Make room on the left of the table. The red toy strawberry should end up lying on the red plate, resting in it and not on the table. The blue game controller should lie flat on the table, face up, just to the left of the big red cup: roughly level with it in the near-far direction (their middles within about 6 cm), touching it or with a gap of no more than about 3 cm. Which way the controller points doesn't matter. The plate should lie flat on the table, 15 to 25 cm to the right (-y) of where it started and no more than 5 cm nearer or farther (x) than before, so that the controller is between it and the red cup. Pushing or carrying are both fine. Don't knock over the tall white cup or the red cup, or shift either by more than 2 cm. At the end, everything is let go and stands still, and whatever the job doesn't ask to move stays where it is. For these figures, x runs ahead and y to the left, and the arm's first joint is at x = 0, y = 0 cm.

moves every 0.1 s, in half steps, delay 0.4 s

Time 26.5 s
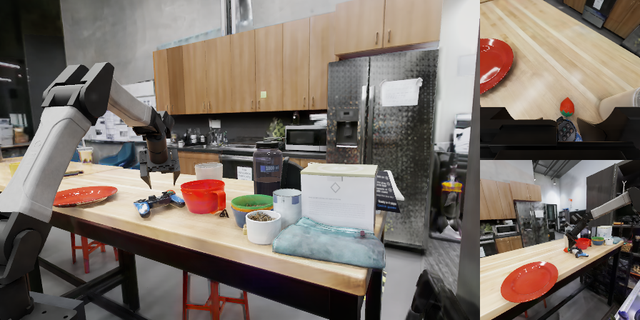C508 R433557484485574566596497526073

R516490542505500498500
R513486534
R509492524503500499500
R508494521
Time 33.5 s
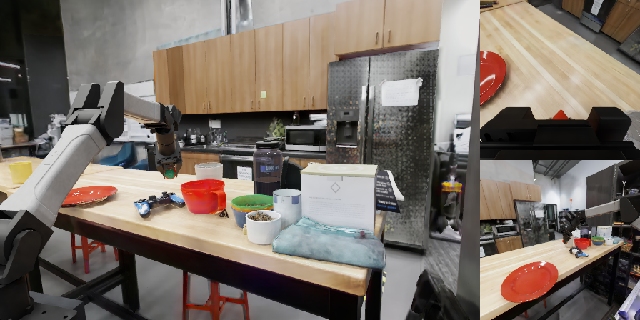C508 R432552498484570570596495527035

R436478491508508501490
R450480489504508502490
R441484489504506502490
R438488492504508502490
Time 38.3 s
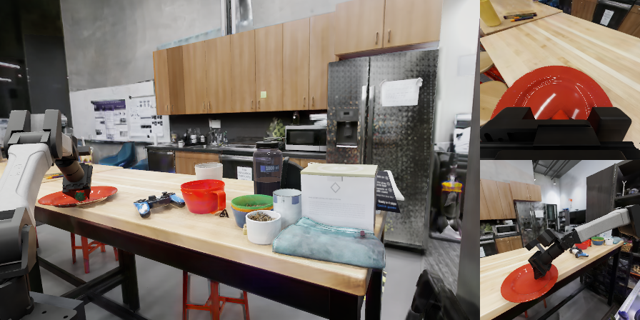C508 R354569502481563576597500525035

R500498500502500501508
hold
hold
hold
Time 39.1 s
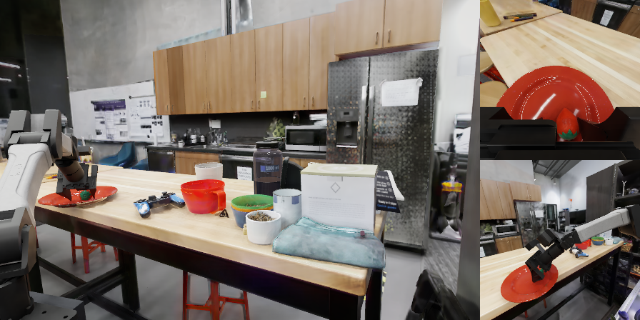C508 R353569502481562576597500524074

R536526479493500497500
R549526474491500496500
R563524471489500495500
R572524471489500495500
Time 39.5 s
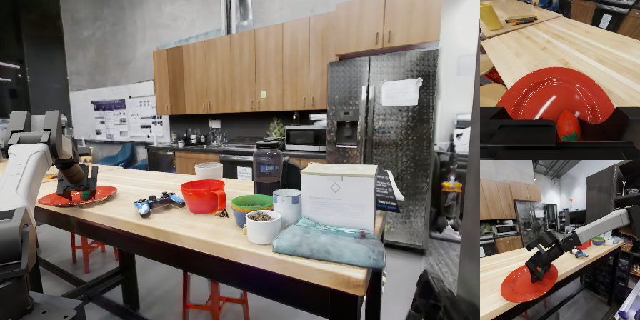C508 R353570503480559579597501524074

R581524471489500495500
R583524471489500495500
R581524471489500495500
R579524470491500496500
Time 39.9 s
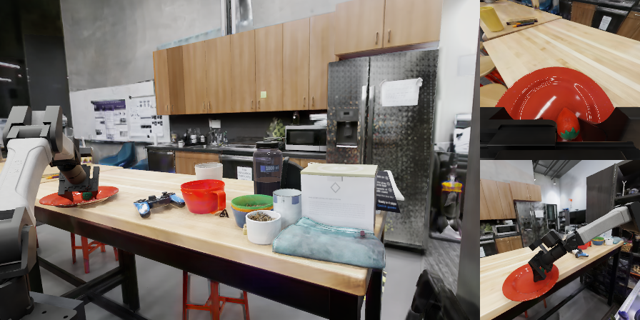C508 R358570501479559578597501525074

R577522469492500494500
R578524467492500494500
R578522467492500494500
R578522467492500494500
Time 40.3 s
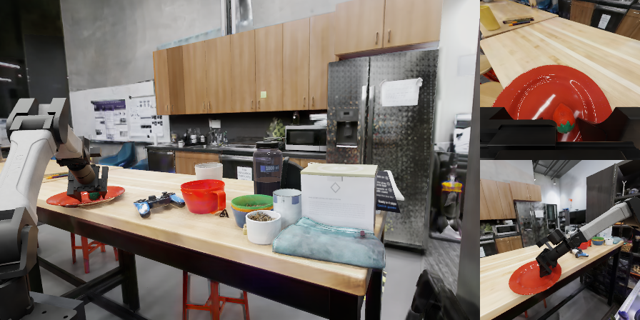C508 R366570499479559578597502525074

R578522467490500493500
R579522465489500495500
R577522464491500496500
R575524464491500496500
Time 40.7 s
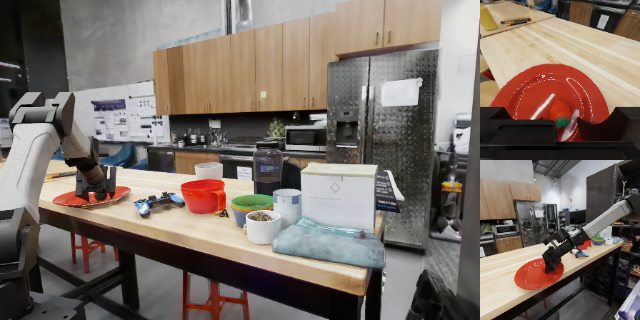C508 R374570497479559578597501525074

R575524464490502498500
R574526463490502498500
R574526461490502498500
R574528461488500497500
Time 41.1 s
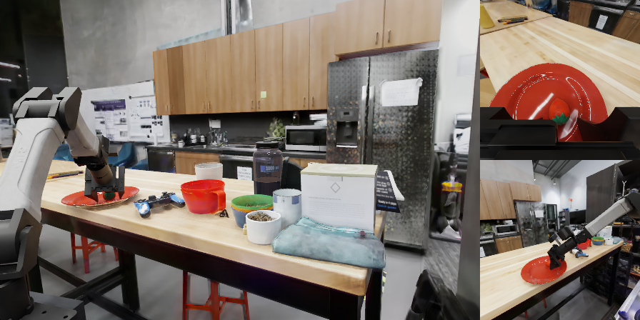C508 R383569495479559578597501525074

R575528459488500497500
R573528458488502497500
R570530457488502497500
R564530459488502497500
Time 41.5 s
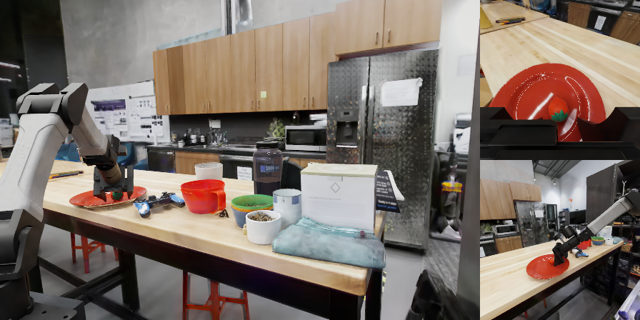C508 R392569493479558579597501525074

R557532462488502497500
R542532464488502497500
R538532464488502497500
R538534464488502497500
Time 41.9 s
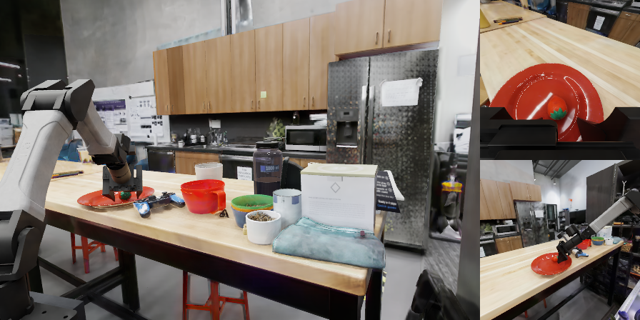C508 R400568491479558579597501526074

R541534463487504499500
R543534462487504499500
R545534463487504499500
R543534462487504499500
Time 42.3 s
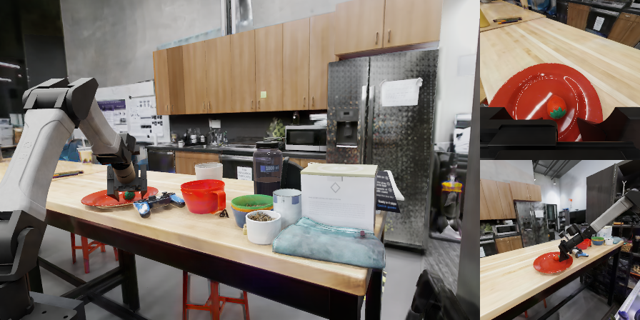C508 R402568490478558579596500527074

R538534464487504499500
R531534466486506498500
R525536468486506498500
R525534468486506498500
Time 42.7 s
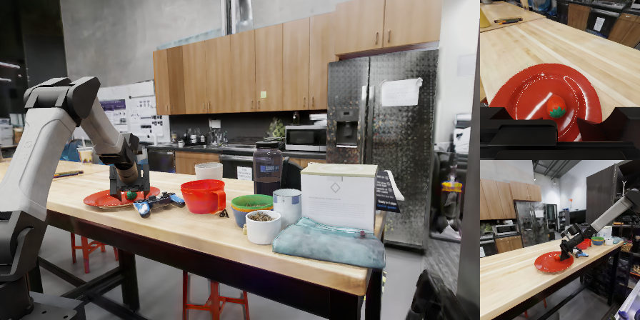C508 R405568490477557579596501527074

R525534468486506498500
R525534468486506496500
R522534470488506497500
R517532477489504500500
R513532480489504500500
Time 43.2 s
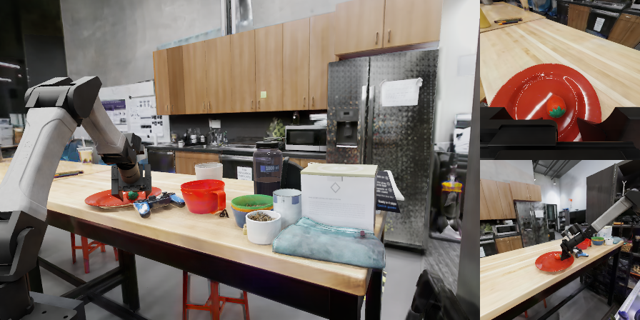C508 R406568489478557579596501527074

R513532482489504500500
R513532482489504500500
R508488488498504499500
R504442495509502500500
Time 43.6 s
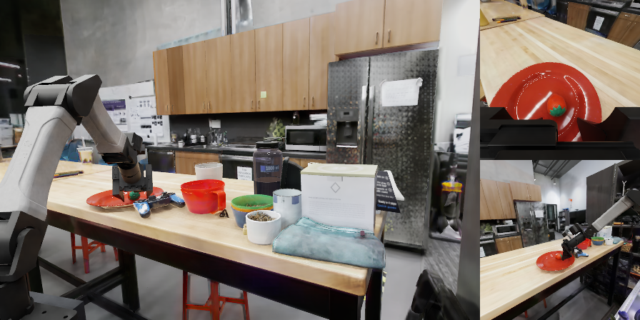C508 R408568488478558578596500527074

R503400499516502498500
R498360510527502499500
R496338485524510500500
R493336453517516501500
R489366432508520501500
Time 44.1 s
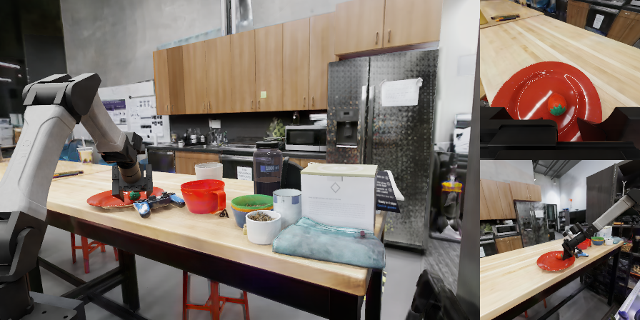C508 R408567485480560577597500526074

R489396432504522502500
R484424429498522504500
R482436428497522503500
R484432429498522504500
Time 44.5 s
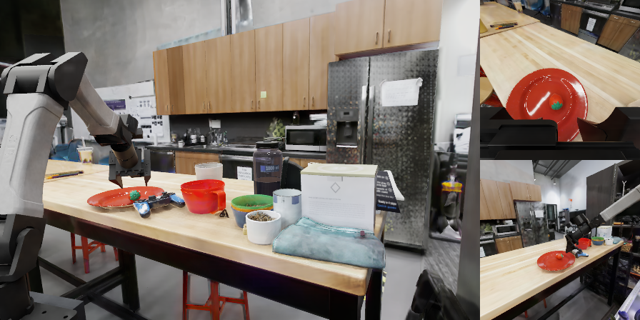C508 R411548476489559580599498515074

R486426439501520503500
R484430462507514503500
R484438471509512504500
R483448470507510503500
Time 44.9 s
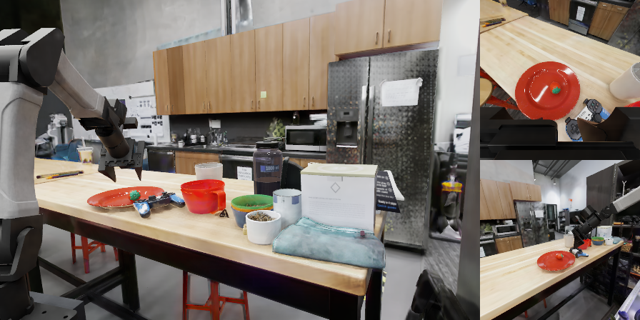C508 R411545463497567574600499505074

R482452468505508502500
R480448476507506503500
R481450483509504504500
R481452489510504502500
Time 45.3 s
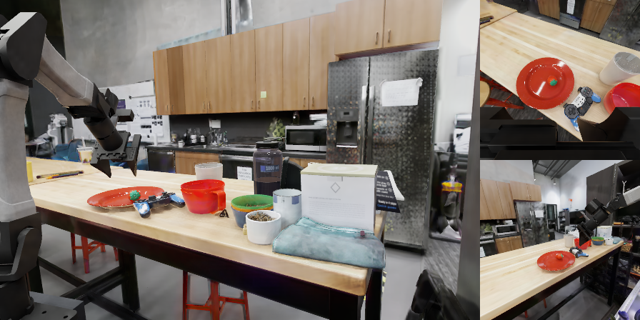C508 R412541455504570571600499495074

R480454491510502502500
R478456490510500502500
R479454493512500503500
R479454493512500503500
